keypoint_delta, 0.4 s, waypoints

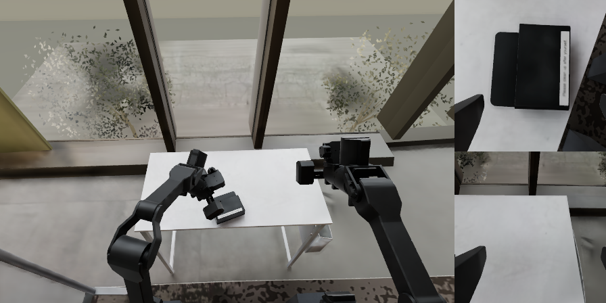R 280 561 411, -1 66 75, 100 -2 3, 86. L -44 774 421, 41 89 19, 41 1 -91, 86. Camera 911, 0 77 64, 100 0 0

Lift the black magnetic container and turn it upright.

R500500500500500500500500500 L511528501497500486504501499
